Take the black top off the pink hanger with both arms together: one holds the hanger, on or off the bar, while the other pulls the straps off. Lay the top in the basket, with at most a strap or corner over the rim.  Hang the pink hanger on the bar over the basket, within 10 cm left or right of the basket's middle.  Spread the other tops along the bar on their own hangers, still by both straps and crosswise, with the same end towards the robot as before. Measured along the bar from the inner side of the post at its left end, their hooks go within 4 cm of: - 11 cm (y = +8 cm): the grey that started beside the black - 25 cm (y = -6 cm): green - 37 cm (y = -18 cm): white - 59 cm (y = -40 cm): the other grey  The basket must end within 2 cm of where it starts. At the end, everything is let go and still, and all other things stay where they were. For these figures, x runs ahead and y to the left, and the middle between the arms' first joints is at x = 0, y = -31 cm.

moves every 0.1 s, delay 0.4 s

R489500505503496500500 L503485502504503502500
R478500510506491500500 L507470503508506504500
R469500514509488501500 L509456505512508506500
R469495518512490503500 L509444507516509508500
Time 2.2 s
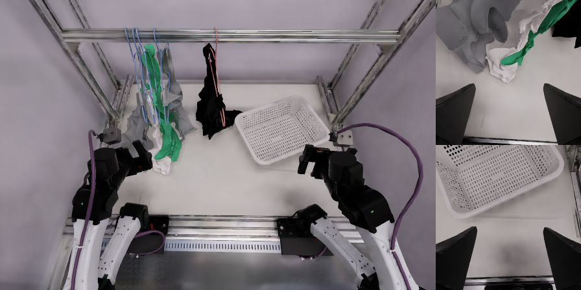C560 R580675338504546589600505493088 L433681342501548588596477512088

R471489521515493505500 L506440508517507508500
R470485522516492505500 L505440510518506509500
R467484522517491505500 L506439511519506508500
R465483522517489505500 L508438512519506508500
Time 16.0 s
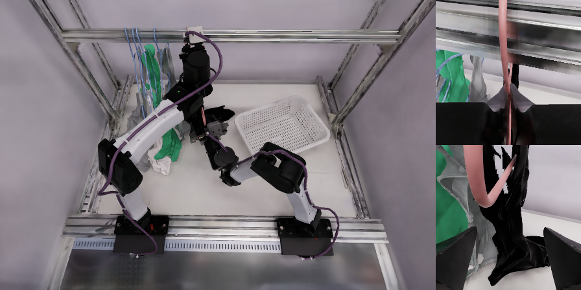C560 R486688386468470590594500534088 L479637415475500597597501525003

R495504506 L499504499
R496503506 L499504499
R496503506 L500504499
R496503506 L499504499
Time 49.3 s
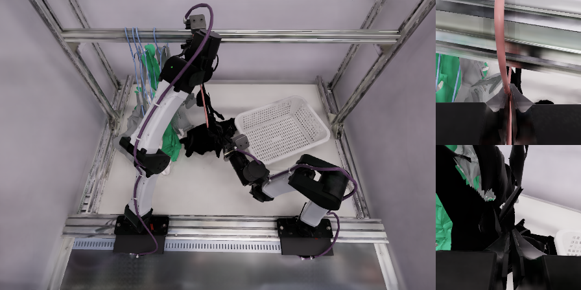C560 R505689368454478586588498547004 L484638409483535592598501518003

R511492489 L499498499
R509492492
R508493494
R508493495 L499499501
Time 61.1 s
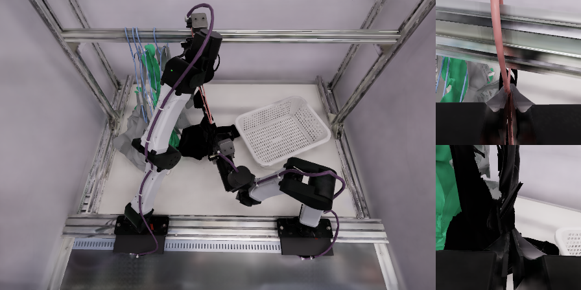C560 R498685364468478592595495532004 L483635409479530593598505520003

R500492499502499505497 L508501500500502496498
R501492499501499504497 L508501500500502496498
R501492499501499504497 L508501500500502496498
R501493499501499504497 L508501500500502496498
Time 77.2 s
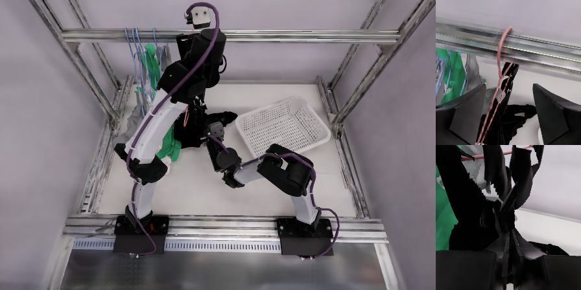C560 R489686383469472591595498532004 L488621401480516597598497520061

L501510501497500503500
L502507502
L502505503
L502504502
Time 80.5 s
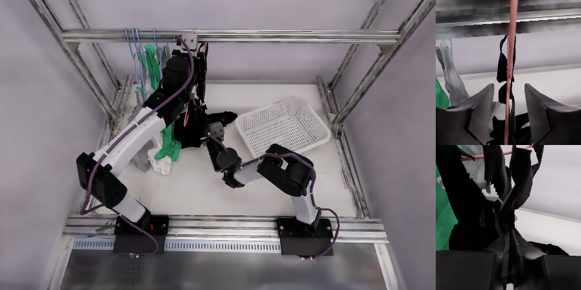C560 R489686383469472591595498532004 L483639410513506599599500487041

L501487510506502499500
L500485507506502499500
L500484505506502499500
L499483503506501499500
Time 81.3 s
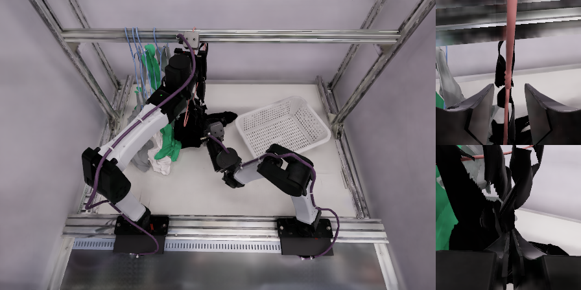C560 R489686383469472591595498532004 L484641414514506599599500486041

L499490501504501500500
L500495501
hold
hold
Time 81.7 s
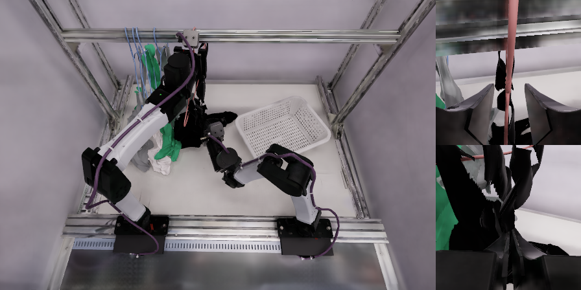C560 R489686383469472591595498532004 L484639414514504599599500486041

hold
L499502499
L499502499
L499502499
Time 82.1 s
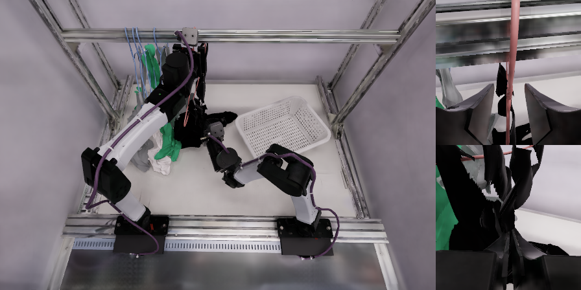C560 R489686383469472591595498532004 L484637415515501599599501485041

L499502499
hold
hold
L499502499
L500502499
L500502499
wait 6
L499502499499500500460
L499501500499500500460
L499501499499500500473
L500501500
hold
hold
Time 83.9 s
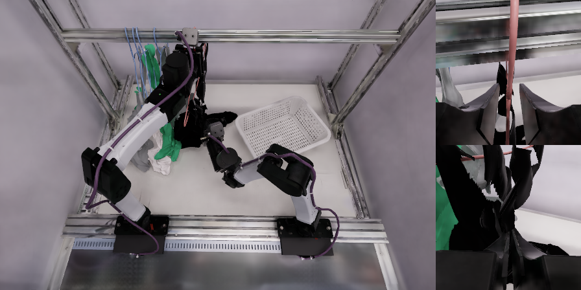C560 R489686383469472591595498532004 L484637415516501599599501484016

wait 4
R500500505500502501497 L500500497497500500497
R501499509500504501497 L500501495494500500497
R501499513500506501497 L499501494492500501497
R501498517500507501497 L500501493491500501497
R501499520500508501497 L501502493491500502497
R502501521500508500497 L502503493491501503497
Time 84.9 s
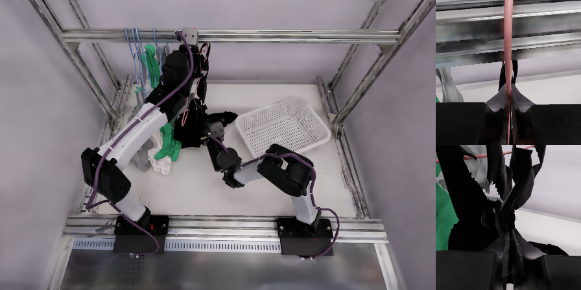C560 R490686383470472591595498531004 L484637415515502599599501485003

R502503521499508499497 L503504494491501503497
R501505521498508498497 L503504495491501503497
R501505522498508497497 L504506496490501504497
R502505523498508497497 L504507497490501504497
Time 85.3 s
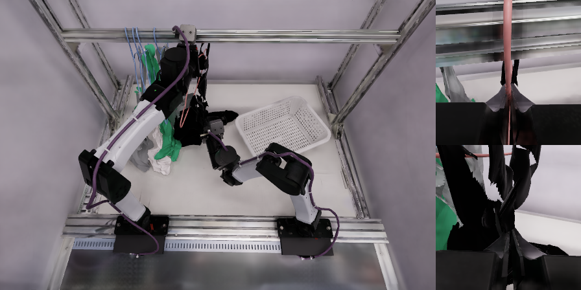C560 R490685386474471592596500527004 L483636412515510598599499485003

R504504524498507498497 L505507498493501503497
R505505524498507498497 L505507500495501503498
R505505525497506498497 L505506501498502502497
R505507526497506498497 L505505501498501503498
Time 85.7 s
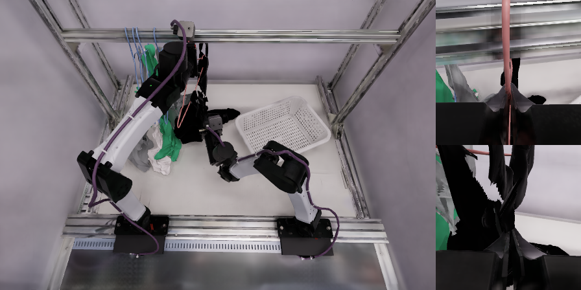C560 R490685390479471593597501523004 L482636410514518597599499486003

R505509526496506498497 L505505501499502503498
R504510524496506498498 L505505501499501503498
R503512521496505498498 L504505502499501502498
R499511514497503499498 L504505502
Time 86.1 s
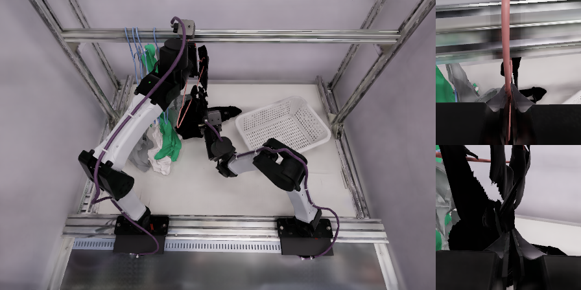C560 R491683395482471594598500519004 L481636409514522597599498486003

R498510512497502499498 L504504501
R498509512497502499498 L503502500
R498508515497503499498 L503502500
R499507515497503499498 L503502500
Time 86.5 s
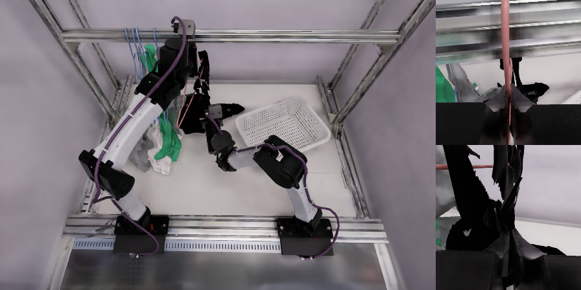C560 R493683401486473595599499515004 L482637410514523596599499486003

R498508512497502499498 L503502500
R498509509497502499498 L502501500
R498509507 L502501500
R498508506 L502501500
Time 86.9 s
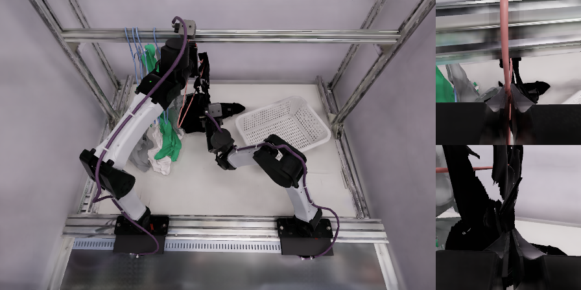C560 R493684403486473595599499514004 L482637410513523596599499486003

R498508506 L502501500
R498508506 L502501500
R498507505 L502501500
R499505504
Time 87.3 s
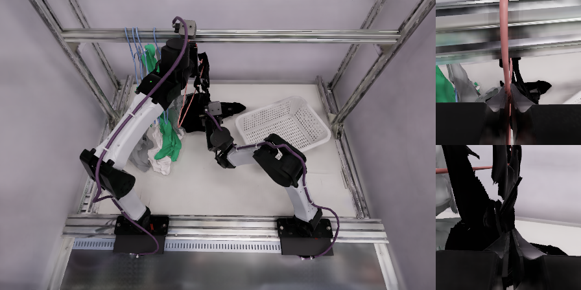C560 R493684404487474596599499513004 L482637410513523596599500487003

R500502502
hold
hold
hold
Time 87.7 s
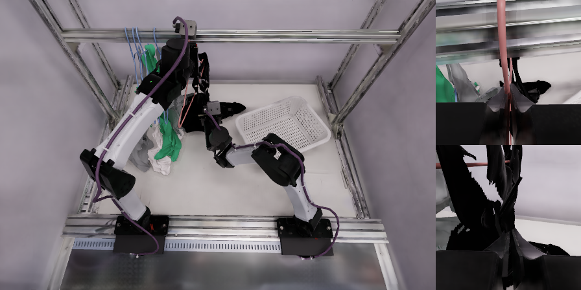C560 R492686405488476596599499512004 L482637410513523596599500486003

R501499506
R502499512
R503499518
R503500520500500500498
R500500518
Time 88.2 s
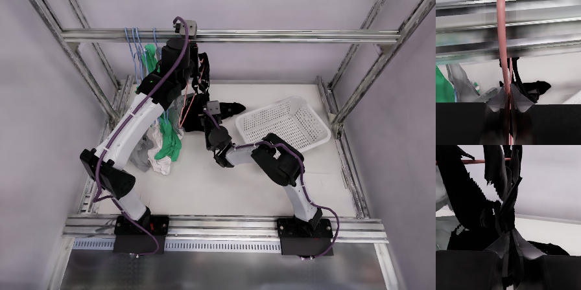C560 R492686405488476596599499512004 L482637410513523596599500486003

R497500514
R495500511499497499498
R494500506500497499498
R495500506500497499498
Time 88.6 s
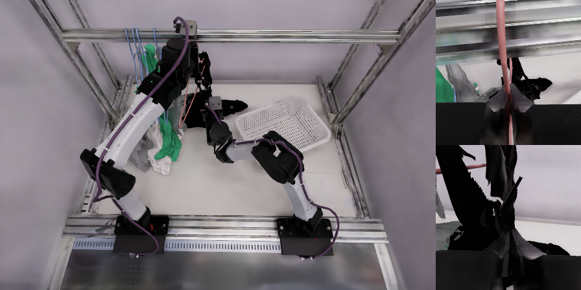C560 R495686411492476597600500508004 L482637410513523596599500486003

R495500506500497499498
R496500508500497499498
R497499509
R496499506
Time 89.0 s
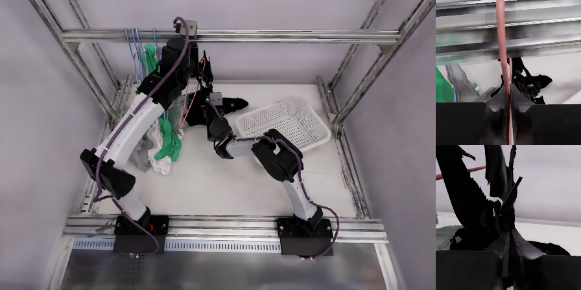C560 R495686415492477597600500508004 L482637410513523596599500486003

R496499503500497499498
R494499500501497500497
R494499499501497500498
R494498499501497500498
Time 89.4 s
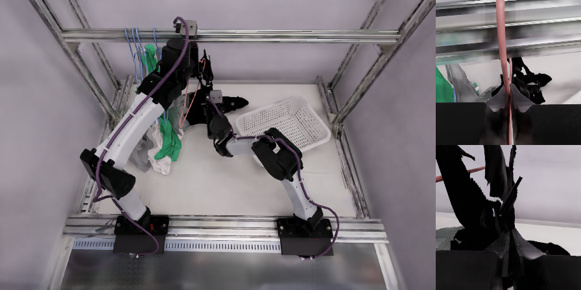C560 R495686417492478597600499508004 L482637410513523596599500486003

R495497499501497500498
R495497499
R496498499
R498498499
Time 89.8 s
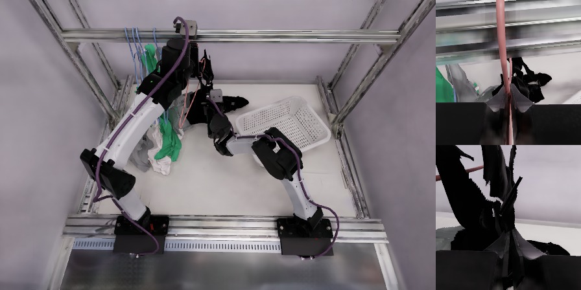C560 R496686418492478597600499508004 L482637410513523596599500486003

R499498499
hold
hold
hold
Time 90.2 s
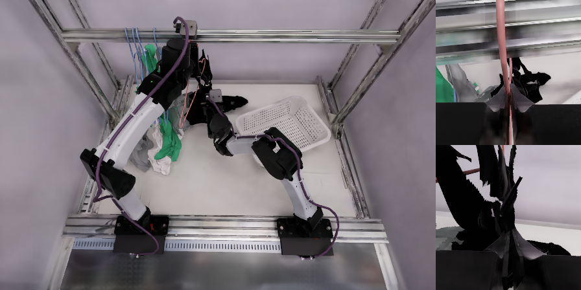C560 R495686418490478597600499510004 L482637410513523596599500486003

R509497499
R517496499500502500498
R524494497500503500498
R531493496500504500498
R534485493501504501498
R535483491501504501498
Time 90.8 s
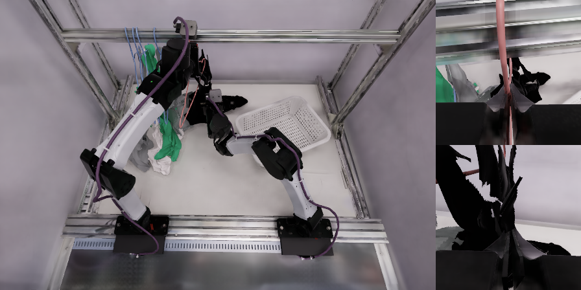C560 R494686418489478597599499511004 L482637410514523596599500486003

R531481484501502502498
R526478478502500502498
R521475472502498503497
R516474472503496503497
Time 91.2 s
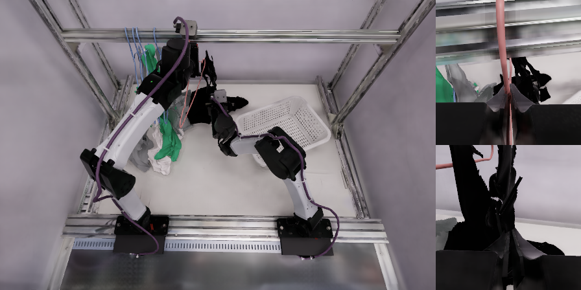C560 R500687418491479597600497509004 L482637410514523596599500486003

R513474473503496503498
R510479481503497503498
R508483483503497503498
R506486483502497502498
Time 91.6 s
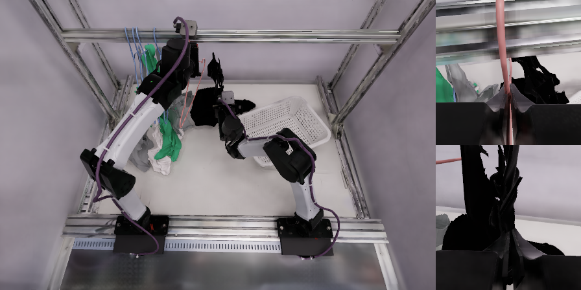C560 R507686413491481598600496509004 L482637410514523596599500486003

R506488482502497502497
R506484482502498502498
R505483482503498503498
R505484482502498502498
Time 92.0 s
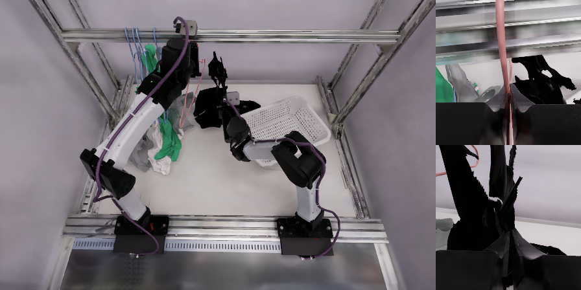C560 R509682409489480597599498511004 L482637410514523596599500486003

R506487483502498502498
R505489486502498502498
R505490488
R504491490
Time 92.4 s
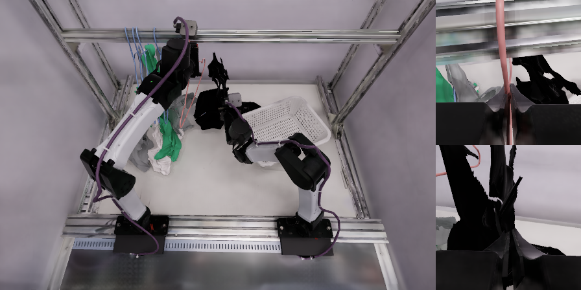C560 R510680407487479597599498513004 L482637410514523596599500486003

R504491490
R504491491
R504491491
R504490492
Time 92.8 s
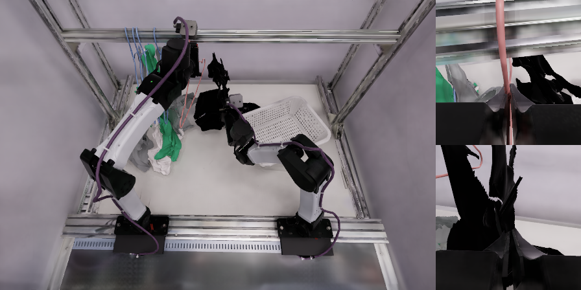C560 R510680405486479597599498514004 L482637410514523596599500486003

R502491495
R501495497
hold
R500504500
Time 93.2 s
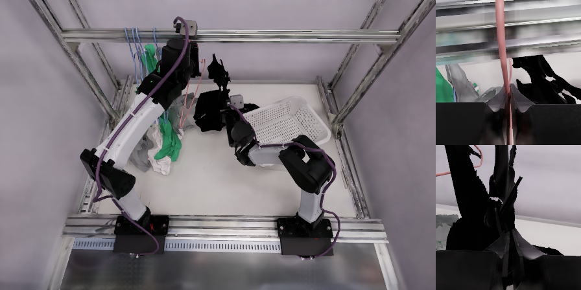C560 R511679404485479597599498515004 L482637410514523596599500486003

R500504501
R500503501
R500503501
R500503501
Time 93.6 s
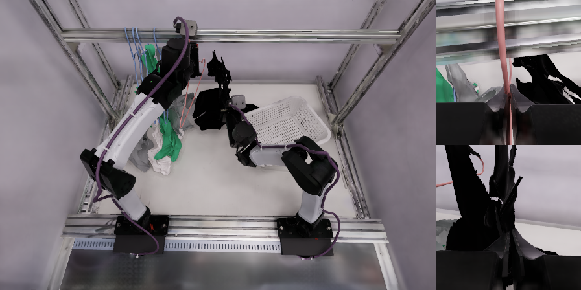C560 R511676403485477596599500515004 L482637410514523596599500486003

R500503501
R500503501
R500503501
R500503501
R500503501
R500503501
R500503501
R500503501
R500503501
R500503501
R500503501
R497493499497497506498
R494483497495494514498
R491472494493491520498
R490457491494490526498
R491447485495489530497
R492446481495489531497
R495454475494489531497
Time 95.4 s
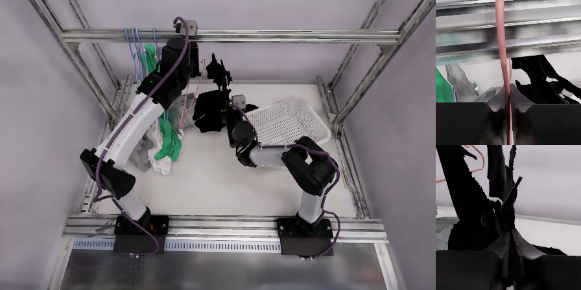C560 R511679403485481597599504517004 L482637410514523596599500486003

R497460472492489530497
R499464469492490530497
R501469467491491529497
R505472465490492529497 L500500503503500500498
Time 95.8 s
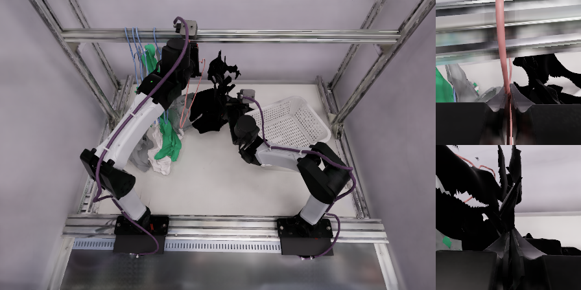C560 R510669399483483597593529522004 L482637410514523596599500486003

R509477465489493528497 L500500505506500500498
R516478467488495527497 L500500508509500499498
R521476467488497527497 L500500509511500499498
R518481475491499521497 L499500508509500500498
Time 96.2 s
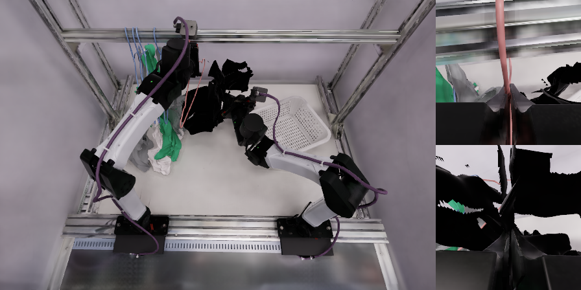C560 R509657391479484596579555527004 L482637410514523596599500486003

R521481475491500520497 L499499508509500500498
R522482476491501519497 L498499508510499500498
R520487479491501516497 L498499507509499500498
R526482478492502514497 L497499508509499500498
